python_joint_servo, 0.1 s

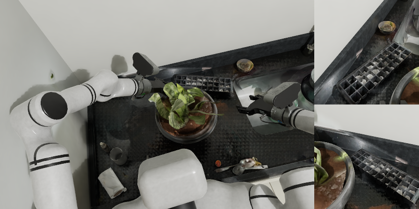R joints -9 106 -51 -121 -112 -90 148, 340 -315 218, 69 29 -66, 39 -92 1, 62. L joints -102 -77 19 -68 148 20 -89, 486 -51 218, 34 -60 -72, -89 -46 -3, 26. Camera 1 1 960, 49 1 -87, -18 -98 -11
right.servo_j([-0.163, 1.856, -0.891, -2.119, -1.961, -1.573, 2.585])
right.gripper.move(0.062)
left.servo_j([-1.783, -1.343, 0.327, -1.189, 2.575, 0.351, -1.558])
left.gripper.move(0.026)

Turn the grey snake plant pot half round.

left.servo_j([-1.762, -1.398, 0.314, -1.084, 2.585, 0.423, -1.548])
